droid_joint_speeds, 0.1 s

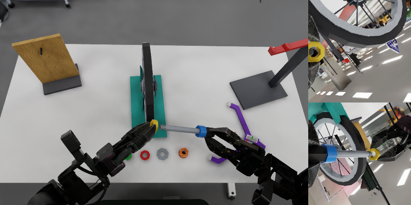R joints 10 -39 3 -84 33 -64 0, 375 -157 174, 53 85 7, 36 -30 88, 28. L joints 20 40 -18 -126 78 7 -16, 374 21 236, 63 -77 10, -50 -31 81, 33. Camera 154 26 861, 43 -2 -90, 1 -100 3

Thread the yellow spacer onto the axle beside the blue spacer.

[0.00, 0.00, 0.00, 0.00, 0.00, 0.00, 0.00, 1.00, -0.01, -0.04, -0.04, 0.03, -0.03, -0.02, -0.03, 1.00]
